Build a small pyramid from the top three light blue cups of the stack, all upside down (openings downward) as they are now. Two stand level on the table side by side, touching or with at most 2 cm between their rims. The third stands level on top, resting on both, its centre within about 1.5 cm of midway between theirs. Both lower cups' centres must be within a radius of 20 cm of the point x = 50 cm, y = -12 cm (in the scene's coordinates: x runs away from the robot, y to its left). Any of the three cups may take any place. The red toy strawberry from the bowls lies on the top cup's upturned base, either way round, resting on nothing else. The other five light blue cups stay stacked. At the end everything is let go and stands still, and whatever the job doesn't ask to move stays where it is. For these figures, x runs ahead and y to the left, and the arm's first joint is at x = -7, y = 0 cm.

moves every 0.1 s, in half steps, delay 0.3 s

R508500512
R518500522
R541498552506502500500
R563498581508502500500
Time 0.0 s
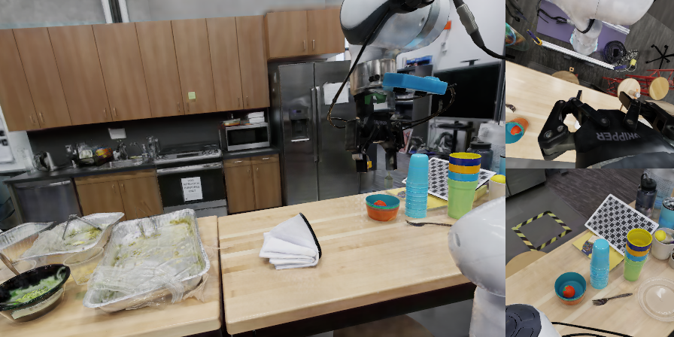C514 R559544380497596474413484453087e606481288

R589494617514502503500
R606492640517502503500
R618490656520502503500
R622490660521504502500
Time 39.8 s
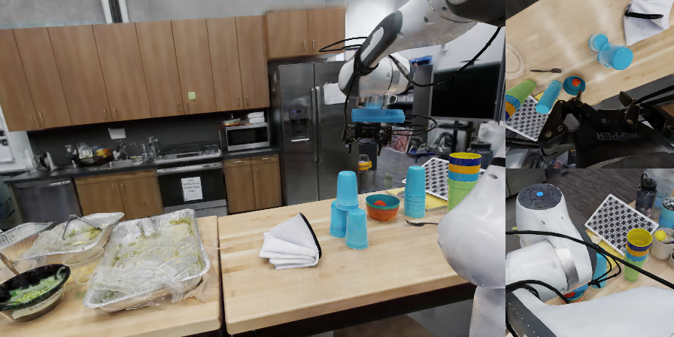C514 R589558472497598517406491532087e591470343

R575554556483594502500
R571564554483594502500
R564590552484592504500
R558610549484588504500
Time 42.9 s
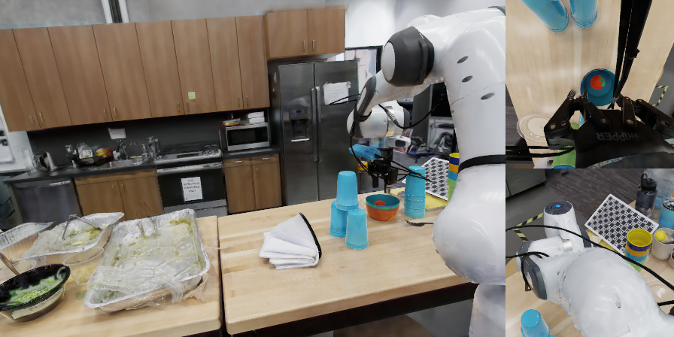C514 R612598488500600500480500598064e589486380

R501554510
R501550510
R501546510
R501544510
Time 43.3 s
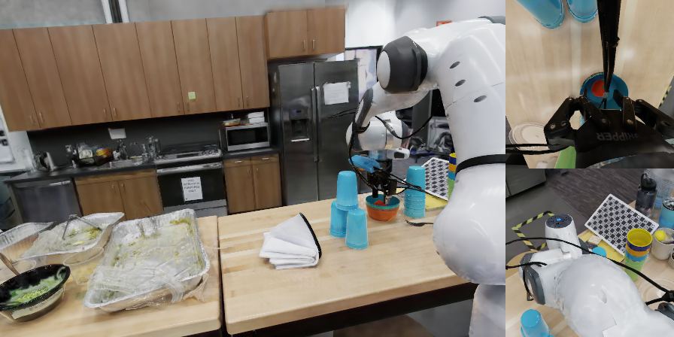C514 R612608487501600499481501598065e588489383

R501532510499494501500
R501524507499494501500
R500516508499494501500
R501512510501494501500
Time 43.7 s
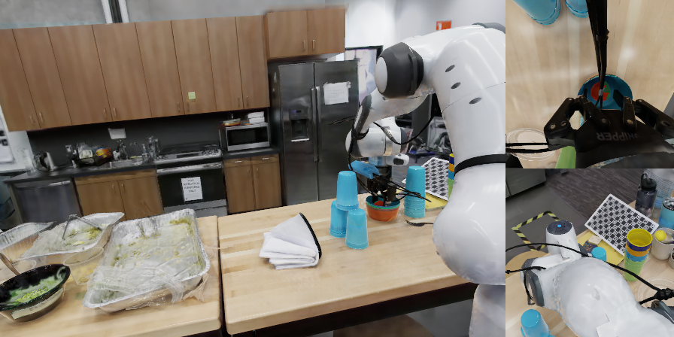C514 R612613487501600500481501598065e588491385

R501512510501494501500
R500512508500494500500
R501512507
R501508507
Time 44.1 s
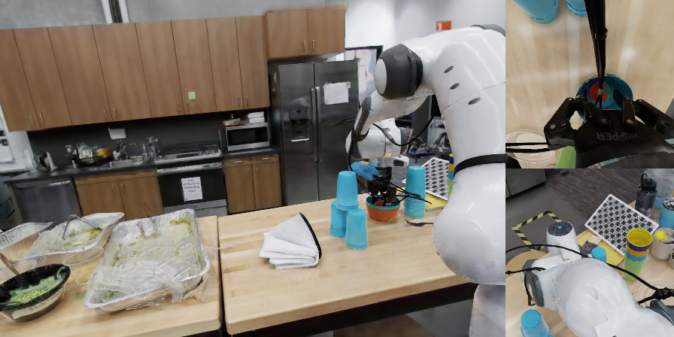C514 R612614487500600500481501598065e588492386

R501504507
R501502507
R500500506
R501498504
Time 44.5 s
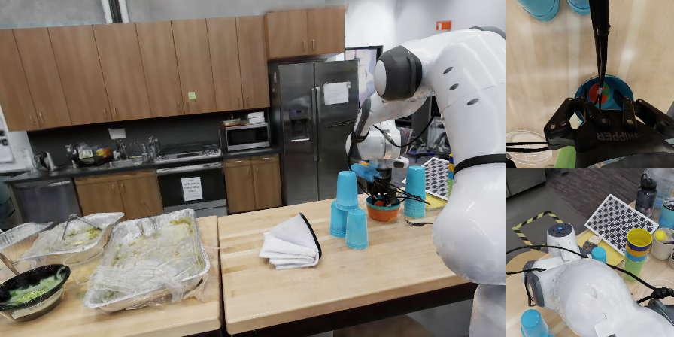C514 R612616487500600500479501598065e588492386

hold
hold
hold
hold
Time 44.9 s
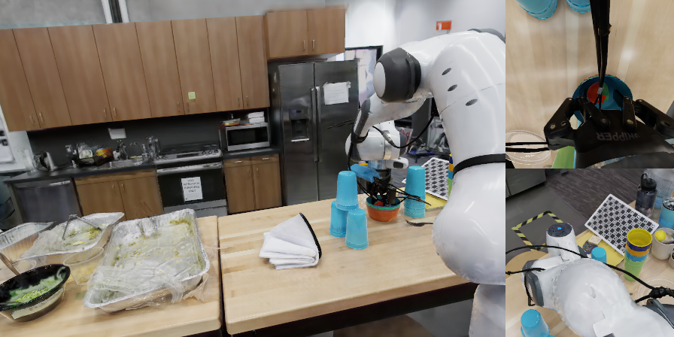C514 R612616488501600500478500598065e588493387

hold
hold
hold
hold
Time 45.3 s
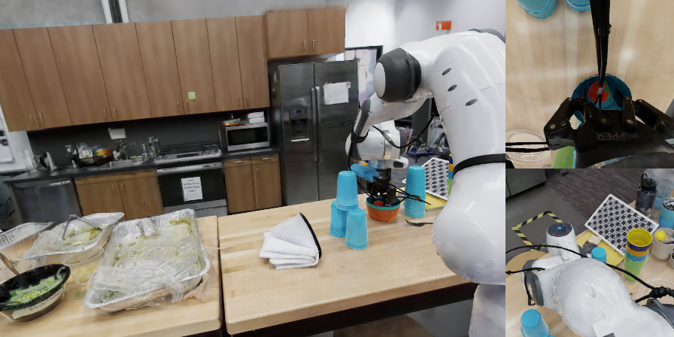C514 R612616489501600500479500598065e588493387

hold
R499498496499500501460
R499498496499500501460
R499498499499500501460
R499498499499500501460
R500498500500500500460
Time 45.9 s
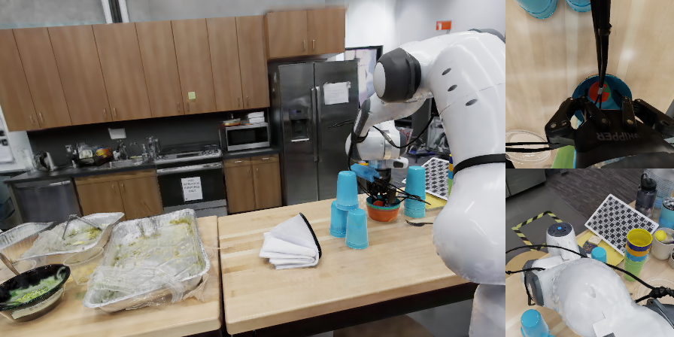C514 R612616489501600500479500598056e588493387

R500498500500500500460
R500486500500500500460
R500474500
R500448500
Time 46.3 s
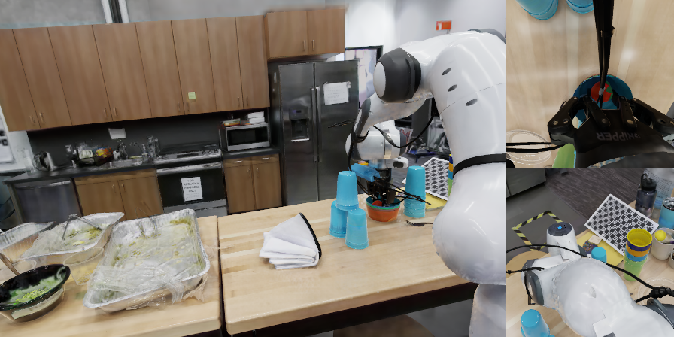C514 R612616488500600499479501598050e588493387

R500424497
R502386493
R503356489
R499334473
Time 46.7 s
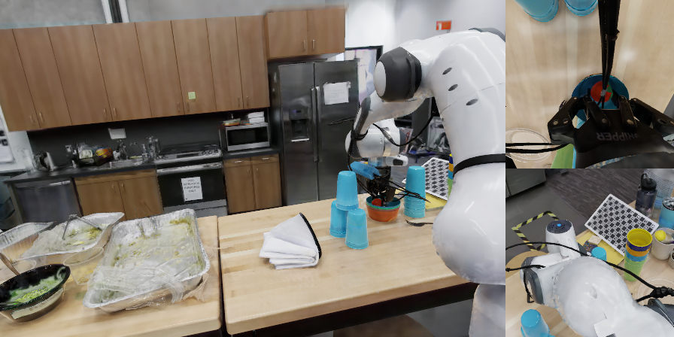C514 R612613489500600499479501598050e588492386

R491324459
R480324439500502494490
R472330427500504494490
R461342413499504493490
